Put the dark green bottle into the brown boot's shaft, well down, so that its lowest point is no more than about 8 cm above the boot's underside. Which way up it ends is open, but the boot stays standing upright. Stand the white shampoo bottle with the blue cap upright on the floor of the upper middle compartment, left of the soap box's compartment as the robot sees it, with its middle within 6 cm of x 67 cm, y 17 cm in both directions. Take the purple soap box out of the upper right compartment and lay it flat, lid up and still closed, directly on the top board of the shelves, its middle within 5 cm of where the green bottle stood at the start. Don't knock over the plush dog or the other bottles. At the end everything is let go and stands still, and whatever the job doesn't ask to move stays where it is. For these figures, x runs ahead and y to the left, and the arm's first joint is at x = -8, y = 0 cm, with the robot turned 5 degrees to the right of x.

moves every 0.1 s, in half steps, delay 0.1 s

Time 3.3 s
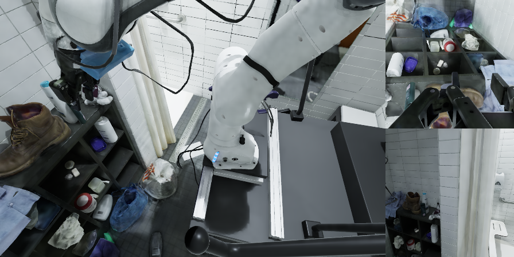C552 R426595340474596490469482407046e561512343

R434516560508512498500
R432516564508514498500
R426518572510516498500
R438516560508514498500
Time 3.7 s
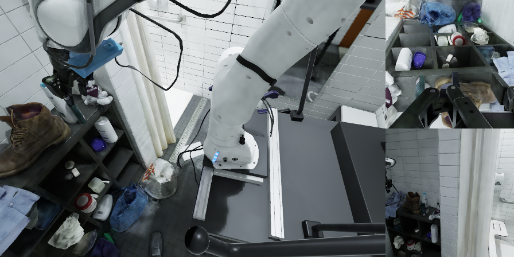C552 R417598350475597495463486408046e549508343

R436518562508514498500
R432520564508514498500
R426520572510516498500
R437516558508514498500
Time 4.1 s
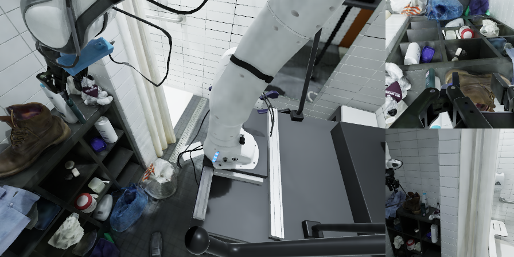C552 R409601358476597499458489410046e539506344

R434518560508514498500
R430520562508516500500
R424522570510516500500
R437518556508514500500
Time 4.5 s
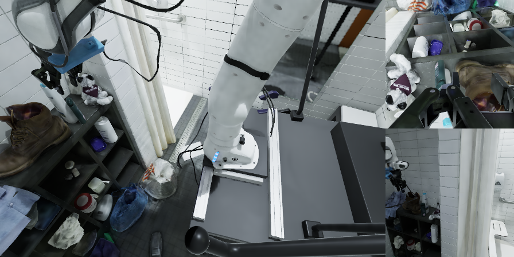C552 R402604365477597503453491412046e529505346

R435522558508514498500
R432524560508514500500
R426526568510516500500
R437522556508512500500
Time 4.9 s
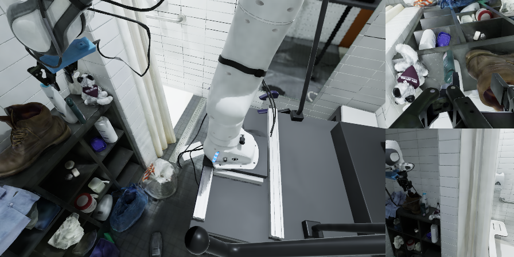C552 R394607373478597508447495415046e519506349

R437534554506512500500
R437544554506512500500
R433552558506512500500
R445544547506510500500
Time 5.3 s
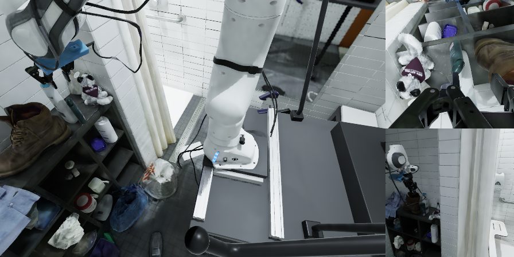C552 R385613382479597512442498418046e508508353

R451552541504508500500
R459552537504506500500
R465552533504506502500
R469548531504504502500
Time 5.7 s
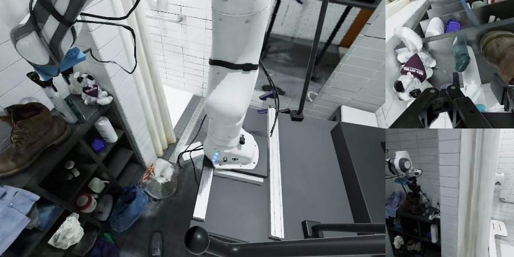C552 R380621386480597514440499420046e500511357

R473542529
R479526523
R482520518
R486516516
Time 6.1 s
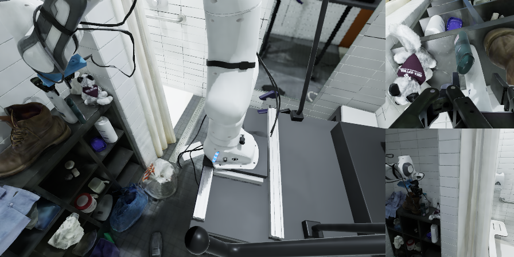C552 R378626388480597514440500420046e495513359

R488516516
R490518516
R490520516
R488520516
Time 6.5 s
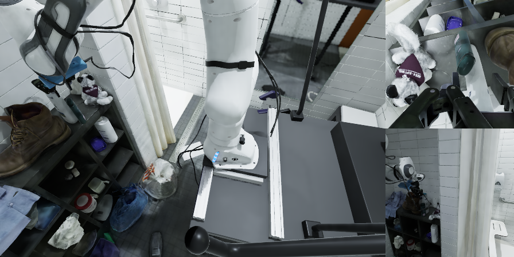C552 R377629388480597514440500420046e493514360

R490516514
R490510512
R492506512
R492502512
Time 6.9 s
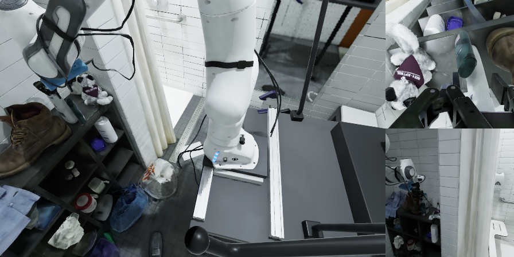C552 R376631389480597514440500420046e492515360

R494500512
R494500512
R494500510
R496500508
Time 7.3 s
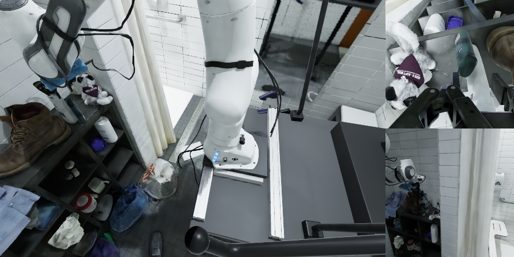C552 R376631390480597515439500420046e491515360

R498500506
hold
hold
hold
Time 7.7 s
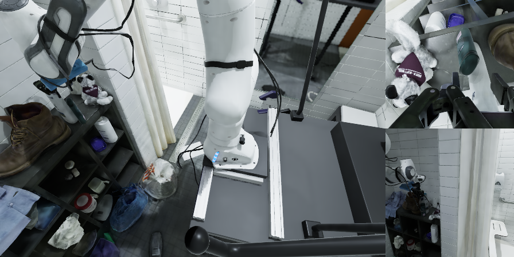C552 R376631390480597516439500421046e491515361

hold
R496518500500502500500
R492536502500504500500
R488558504
R484570506
R484562504
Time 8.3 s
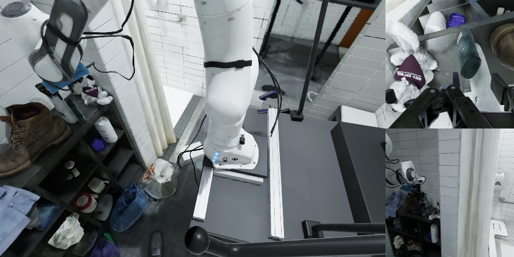C552 R375636391480597516438500422046e489516362

R484554504
R486542502
R486534502
R488528500
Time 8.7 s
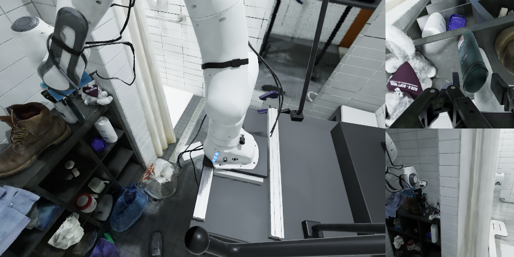C552 R373645392480597516438500422046e483520364

R490522500
R494514500
R494512500
R494514500
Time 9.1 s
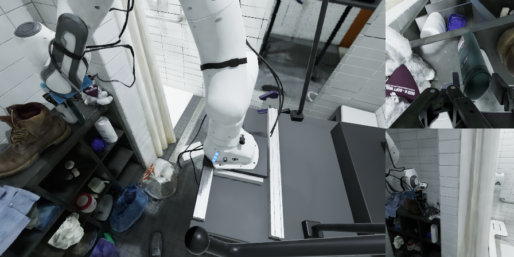C552 R372648393480597516438500422046e481522365

R494516500
R494518500
R496514498
R496508498
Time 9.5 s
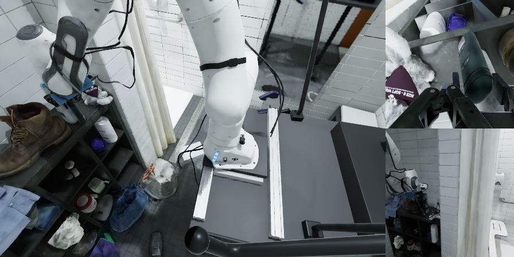C552 R372650393480597516438500422046e480523365

R498502496
hold
hold
hold
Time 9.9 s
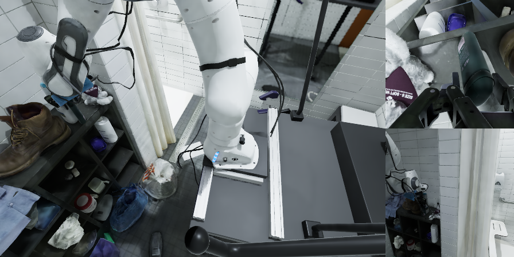C552 R372651393480597516438500422046e479524365

hold
hold
hold
hold
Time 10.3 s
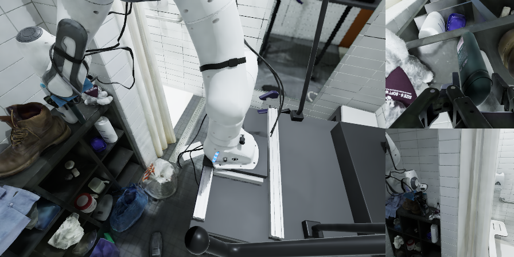C552 R371651392480597516438500422046e479524365

hold
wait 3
R500498500500502500460
R500498500500502500460
R500498500500502500460
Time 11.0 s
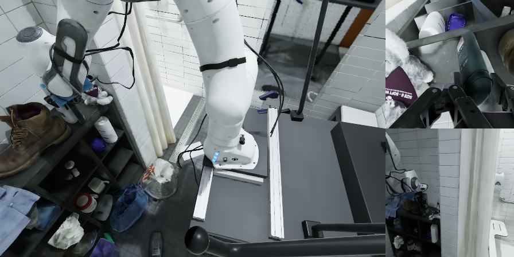C552 R371651393480597516437500422037e479524365

R502498500500500500468
R502500500500500498474
R502500500500500498475
R502500500500500498475
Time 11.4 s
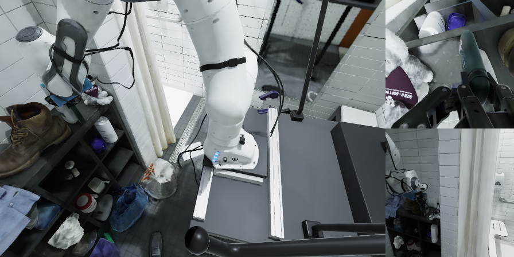C552 R371651393480597516437500422025e479523364

hold
R510480498
R516460496
R524424489
R532392481498496500490
R527364471498488500490
R525348461496480500490
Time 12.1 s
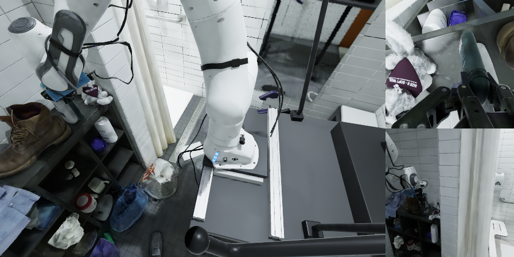C552 R371642393480596518437501422025e483520363

R515342458496472498490
R505342458496468498490
R493346458496464498490
R481348458496460500490
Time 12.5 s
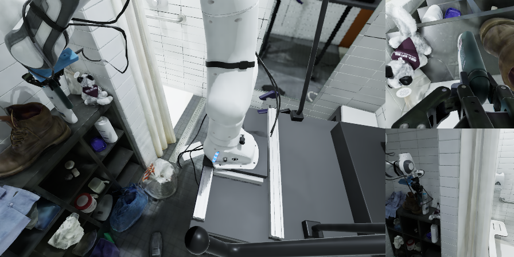C552 R372618387478596515446501416025e494513358

R471376461496452500490
R467404461496446500490
R465448465494442500490
R465482469494442500490
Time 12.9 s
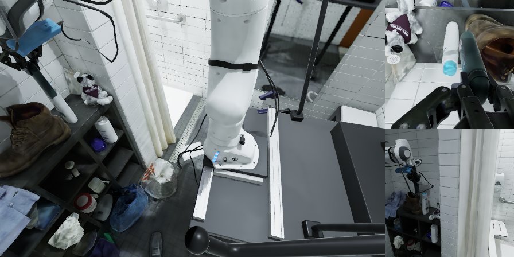C552 R368599382475596511466501406025e499511356

R465504473494442500490
R461512475494440500490
R457514473494440500490
R455512473494440500490
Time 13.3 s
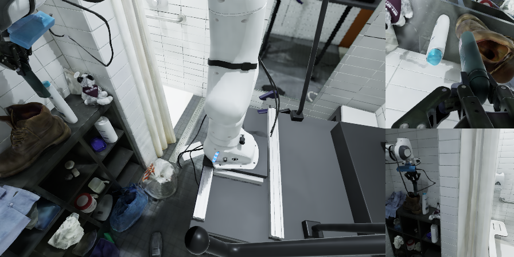C552 R365598378473596503493501400025e498511357

R453508473494440502490
R453506473494440502490
R453506473494440502490
R453506473492440502490
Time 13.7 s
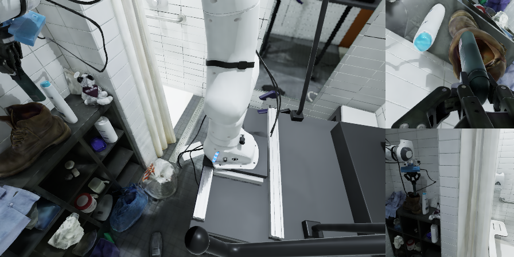C552 R360599374475597495525502403025e493514359

R453506471492440502490
R455506473492444502490
R461504479492456504490
R464502483490462504490
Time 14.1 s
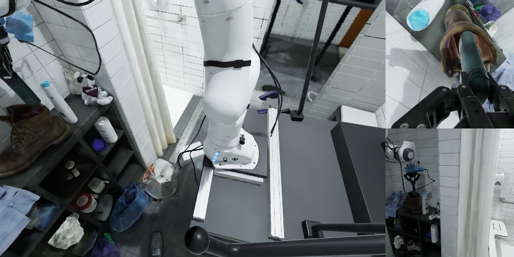C552 R356601371477597489547501412025e489516361

R468500483490466504490
R470500483490466502490
R472500485492470502490
R472500485492472504490
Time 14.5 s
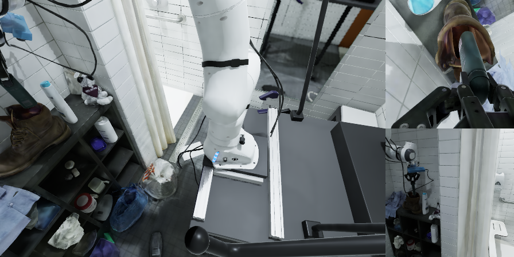C552 R354601369480597485562501421025e485519363

R472500485492472504490
R476498489492478504490
R480498493490484502490
R484496496492490502490
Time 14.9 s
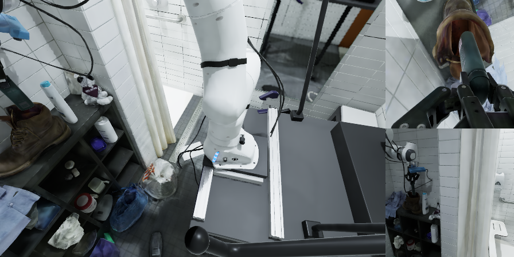C552 R352602367481597483569501427025e483521364

R486496498492494502490
R488496496492494504490
R490496496492494504490
R492498496492496502490
